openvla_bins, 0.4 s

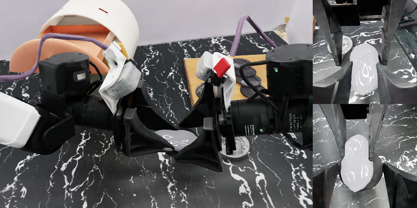R 49 59 403, -93 12 35, 18 -68 71, 69. L 22 56 398, 99 14 -9, -16 70 -70, 36. Camera 433, -6 -73 -68

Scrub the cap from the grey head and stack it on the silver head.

128 129 129 127 130 128 156 160 133 128 128 141 141 68
